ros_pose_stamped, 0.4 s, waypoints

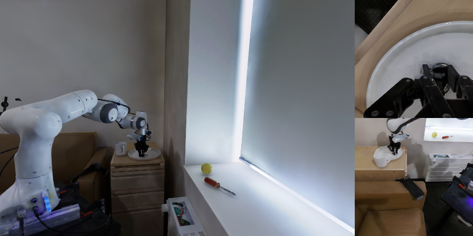R 749 238 63, 0 0 -100, -8 100 0, 30. Camera -214 -837 553, 79 60 -13, 61 -80 2
pose: {position: {x: 0.7495, y: 0.2379, z: 0.0634}, orientation: {x: 0.038, y: -0.999, z: 0.000, w: 0.002}}
gripper: {position: 0.0302}

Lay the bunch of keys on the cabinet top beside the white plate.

pose: {position: {x: 0.7488, y: 0.2374, z: 0.1262}, orientation: {x: 0.039, y: -0.999, z: 0.000, w: 0.001}}
gripper: {position: 0.0000}
